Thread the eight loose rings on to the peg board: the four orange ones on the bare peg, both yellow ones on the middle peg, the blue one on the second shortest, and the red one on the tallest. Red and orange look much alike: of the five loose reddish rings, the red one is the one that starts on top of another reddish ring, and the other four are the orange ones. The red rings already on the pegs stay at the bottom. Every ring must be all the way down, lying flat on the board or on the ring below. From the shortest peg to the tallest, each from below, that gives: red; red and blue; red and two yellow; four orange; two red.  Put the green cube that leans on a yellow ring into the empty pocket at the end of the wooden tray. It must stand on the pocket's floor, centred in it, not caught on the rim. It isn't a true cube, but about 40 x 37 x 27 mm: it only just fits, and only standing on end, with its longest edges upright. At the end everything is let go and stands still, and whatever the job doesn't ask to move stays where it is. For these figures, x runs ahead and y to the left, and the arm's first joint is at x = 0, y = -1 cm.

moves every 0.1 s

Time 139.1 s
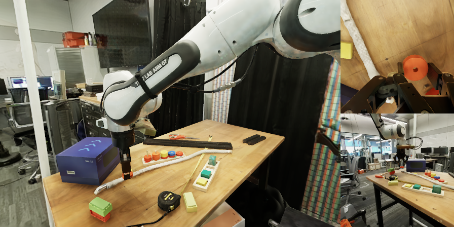C514 R462585385500600502531502405036e566480339

R539481561
R540496565
R540503565497501501490
R539505564497501501490
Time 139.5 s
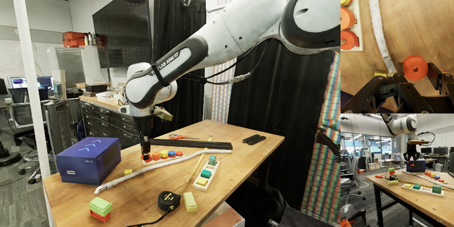C514 R476581406501600502530502405036e572478343

R536506564497500501490
R533507565
R516512559
R501518553
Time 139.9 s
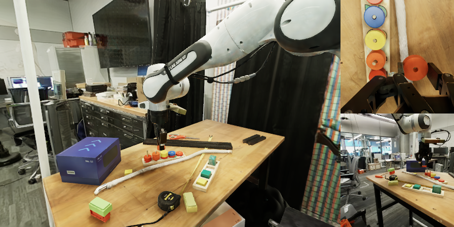C514 R489581425501600502530502405036e574480348

R485522540
R477524531
R474522522
R476518517
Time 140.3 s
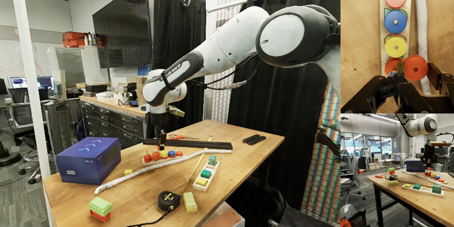C514 R487587434501600501531501405036e570485354

R479514514
R482511511
R484508509
R486507507
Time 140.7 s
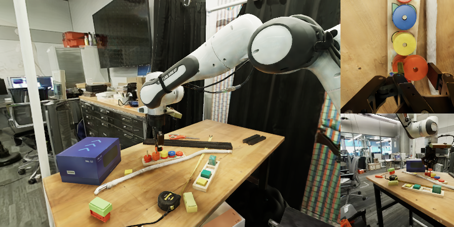C514 R484589436501600501531501405036e568488356

R488506505
R489506504
R490506503
R490506503
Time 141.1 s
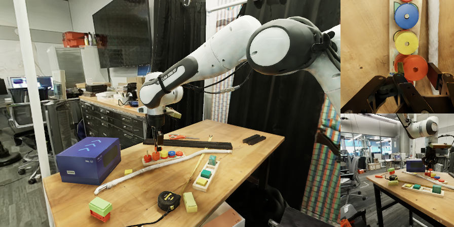C514 R484589437501600501531501405036e567489357

R490506502
R492505503
R494504502
R497502502
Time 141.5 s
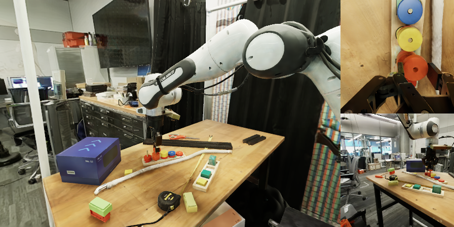C514 R482591437500600500530500405036e566491358

hold
hold
R501498499
R501499499
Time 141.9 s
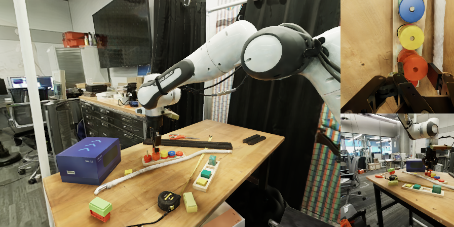C514 R481590437500600500531500405036e565491358

R502499499
R502499499
R502499499
R501499498
R501499498
R501499498
R501499498
R501499498
R501499498
R501499498
R501499498
R501499498
R502500499
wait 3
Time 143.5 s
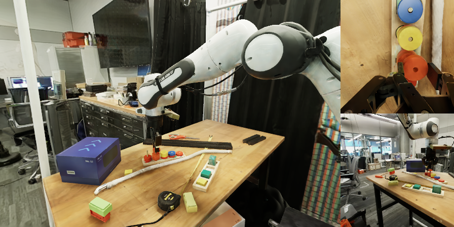C514 R481590437500600500531500405036e565491358

hold
R499502501
R499504502
R498506503
R497507504
R496507505
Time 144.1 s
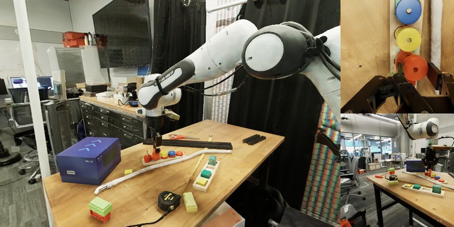C514 R482591437500600499531499405036e565491358

R495507506
R494507506
R493507507
R493507508
R492507508
R492508508
R493508508
R493508508
R492507508
R492507508
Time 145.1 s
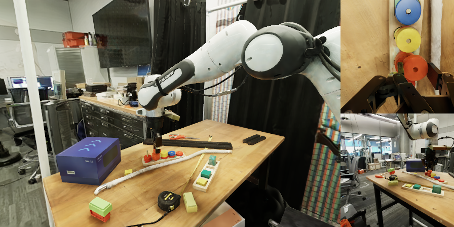C514 R482592436501600499531499405036e565491358

R492507508
R492506508
R493504508
R494504506
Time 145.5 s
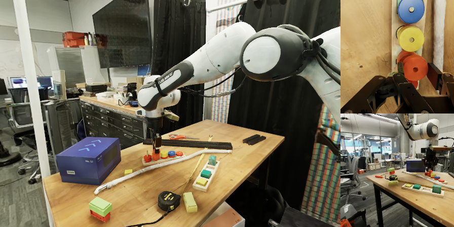C514 R481592437500600499531499405036e565492359

R495504505
R497504503
R498504502
R499504502
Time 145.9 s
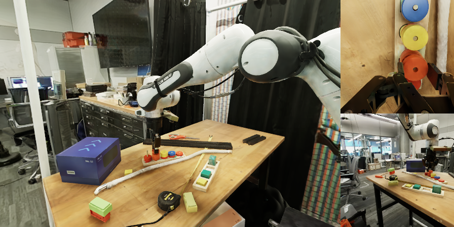C514 R480593438500600500531500405036e564493359

R499502501
R499498501
R500496501
R500496500
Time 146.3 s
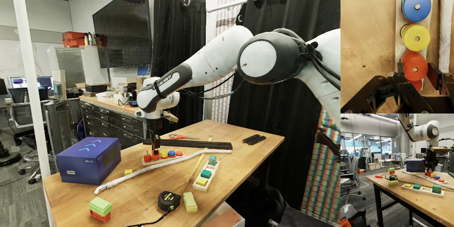C514 R480594439500600500531500405036e564494359

R501497499
R502498499
R502498499
R502498499
R502498499
R502498498
R502498498
R502498498
R502499498
R502499498
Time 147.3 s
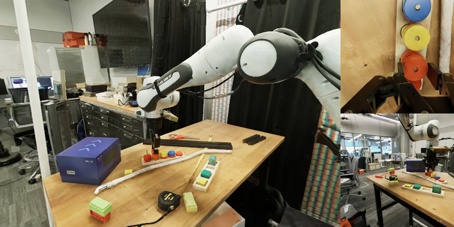C514 R480593439499600500530500405036e564494359

R502500498
R502500498
R502501497
R502504496
R503508495
R502507496
